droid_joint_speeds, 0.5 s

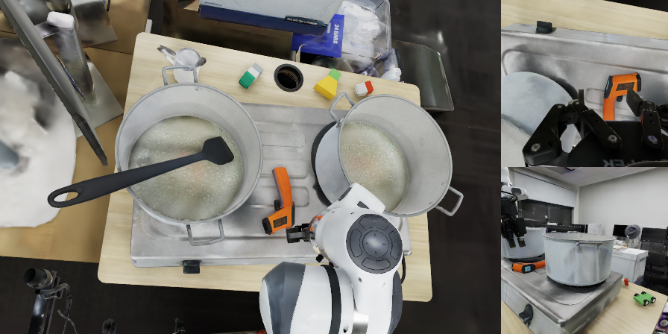R joints -8 -38 -5 -156 -14 128 -8, 367 -118 238, 14 -19 -97, -7 98 -20, 65. Camera 306 200 983, 24 -24 -94, -5 -97 23

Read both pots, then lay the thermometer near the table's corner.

[0.09, 0.35, -0.05, 0.17, 0.16, 0.13, -0.10, 0.25]
